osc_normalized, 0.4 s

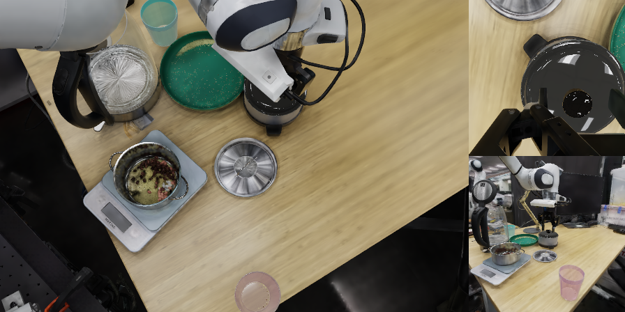R 692 -138 91, -3 0 -100, 4 100 0, 66. Camera 339 -367 861, 24 22 -94, 68 -73 0

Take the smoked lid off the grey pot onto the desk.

[0.000, -0.001, 0.001, -0.002, -0.005, 0.000, 0.86]
